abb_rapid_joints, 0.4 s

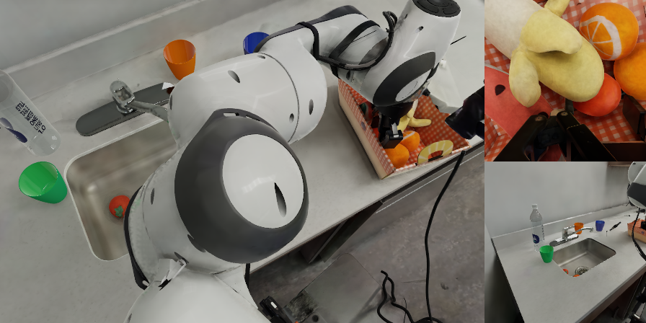R joints 7 65 -72 -109 64 115 -144, 334 -502 45, -9 -2 -100, -79 61 6, 55. Camera 197 -2 769, 34 -28 -90, -63 -78 0
MoveAbsJ [6.6,65.1,-71.6,-108.5,64.3,115.0,-143.7], vmax, fine, tool0;
g_MoveTo 55.0;

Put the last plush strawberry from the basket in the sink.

MoveAbsJ [5.6,66.5,-70.1,-107.8,65.5,116.9,-142.1], vmax, fine, tool0;
g_MoveTo 55.5;
